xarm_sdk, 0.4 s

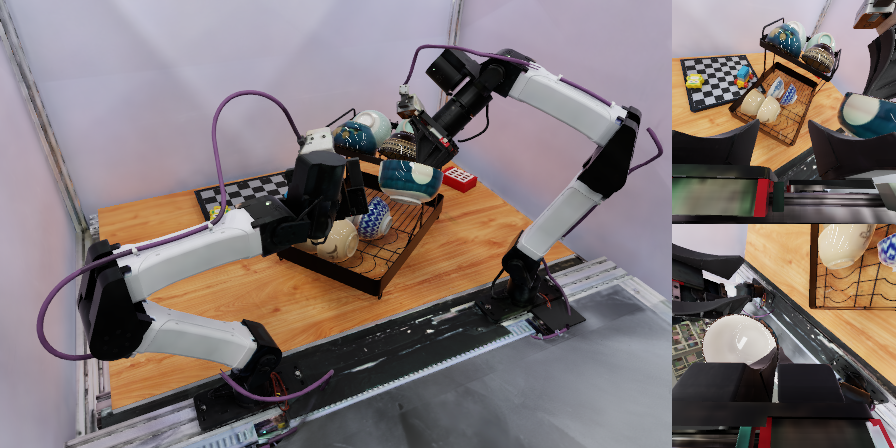R 131 -92 310, 8 72 -69, 39 -65 -65, 3. L 157 70 288, 84 -52 -17, -48 -84 24, 78. Camera -548 381 775, 74 -33 -58, -40 -92 0
right.set_servo_cartesian([130.8, -91.8, 310.5, -136.6, -19.4, 13.4])
right.set_gripper_position(30)
left.set_servo_cartesian([156.6, 69.9, 287.9, 124.6, -73.1, 24.5])
left.set_gripper_position(767)

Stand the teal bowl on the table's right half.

right.set_servo_cartesian([110.5, -147.8, 284.5, -147.5, -24.8, 15.0])
right.set_gripper_position(0)
left.set_servo_cartesian([202.0, 76.1, 228.7, 146.7, -65.5, 15.5])
